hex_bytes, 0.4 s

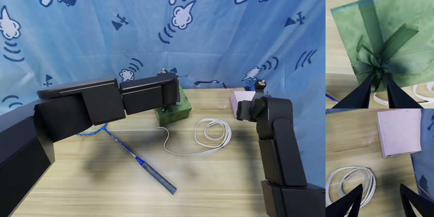R 320 490 281, 13 90 41, 98 -5 -20, 60. L 7 515 346, -1 99 16, 100 -1 7, 25. Base. Camera 636, -1 85 53, 100 1 0

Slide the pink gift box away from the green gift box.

80080080080080080067A83C76A6197F37FC7F8BD6800800800
